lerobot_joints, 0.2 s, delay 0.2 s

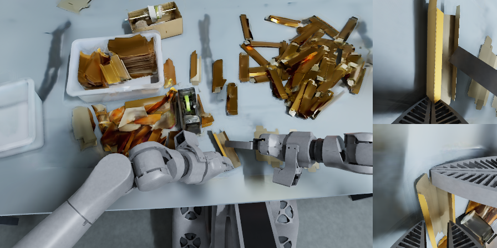R joints -24 -55 -94 -113 -56 14 18, 471 72 33, 30 70 -66, -21 72 67, 27. L joints 77 67 30 -117 -148 31 42, 404 81 15, 21 -60 -77, 32 -70 64, 0. Camera 204 199 748, 42 2 -91, 3 -100 -1
{"right_j1.pos": -23.9, "right_j2.pos": -55.4, "right_j3.pos": -94.3, "right_j4.pos": -112.9, "right_j5.pos": -55.9, "right_j6.pos": 13.7, "right_j7.pos": 17.7, "right_grip.pos": 23, "left_j1.pos": 77.3, "left_j2.pos": 67.3, "left_j3.pos": 30.5, "left_j4.pos": -116.8, "left_j5.pos": -147.6, "left_j6.pos": 30.8, "left_j7.pos": 41.9, "left_grip.pos": 0}

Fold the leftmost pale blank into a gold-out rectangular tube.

{"right_j1.pos": -23.9, "right_j2.pos": -55.4, "right_j3.pos": -94.3, "right_j4.pos": -112.9, "right_j5.pos": -55.9, "right_j6.pos": 13.7, "right_j7.pos": 17.7, "right_grip.pos": 23, "left_j1.pos": 77.4, "left_j2.pos": 67.2, "left_j3.pos": 30.6, "left_j4.pos": -116.4, "left_j5.pos": -147.2, "left_j6.pos": 30.9, "left_j7.pos": 41.4, "left_grip.pos": 0}
